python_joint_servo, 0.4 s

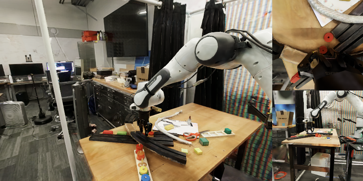R joints -21 41 11 -98 -8 136 -86, 654 -119 19, -2 2 -100, -98 18 3, 48. Camera 130 459 508, 69 -68 -24, -70 -71 -2
arm.servo_j([-0.366, 0.711, 0.200, -1.711, -0.136, 2.376, -1.498])
arm.gripper.move(0.048)

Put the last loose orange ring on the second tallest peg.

arm.servo_j([-0.350, 0.716, 0.184, -1.716, -0.153, 2.412, -1.482])
arm.gripper.move(0.047)
